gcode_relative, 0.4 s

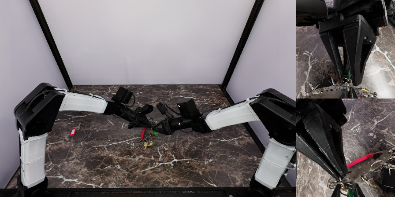R 275 -37 84, 16 86 -49, 75 -43 -51, 19. L 285 -5 93, -16 -85 -51, -98 18 2, 2. Camera -171 2 656, 76 0 -65, -1 -100 0

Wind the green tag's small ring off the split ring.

T1 G91 G1 X-2.9 Y2.1 Z-2.7 A4.1 B-12.7 C8.3 S17.5
T2 G91 G1 X-0.3 Y-0.5 Z0.2 A0.0 B-0.2 C0.0 S0.0
